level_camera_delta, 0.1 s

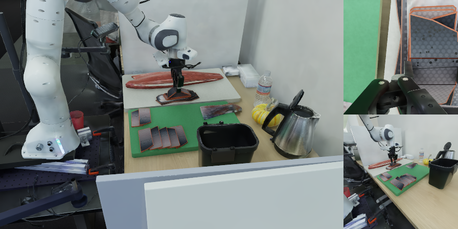R 27 662 1168, -1 100 -1, -27 1 96, 51. Camera 741, 0 57 82, 100 0 0

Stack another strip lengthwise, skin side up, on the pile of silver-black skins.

R501511500500500500460
